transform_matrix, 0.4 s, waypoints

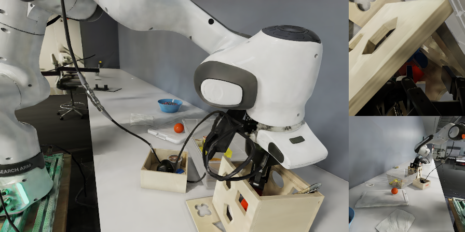R 555 -411 87, 30 15 -94, 81 49 33, 45. Camera 207 -627 374, 43 84 -33, 90 -44 5
matrix: -0.508 0.809 0.297 0.555 0.861 0.485 0.151 -0.411 -0.022 0.333 -0.943 0.087; gripper: 0.045

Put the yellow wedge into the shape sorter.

matrix: -0.544 0.792 0.279 0.545 0.839 0.524 0.148 -0.408 -0.028 0.314 -0.949 0.183; gripper: 0.046
